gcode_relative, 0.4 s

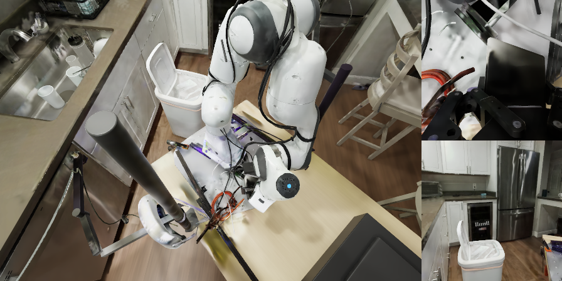R -294 28 -124, 24 -10 -97, -52 -86 -4, 77. Camera -369 341 765, 38 -31 -87, -63 -77 0

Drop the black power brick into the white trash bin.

G91 G1 X15.0 Y-26.5 Z77.1 A0.1 B3.2 C11.8 S36.6
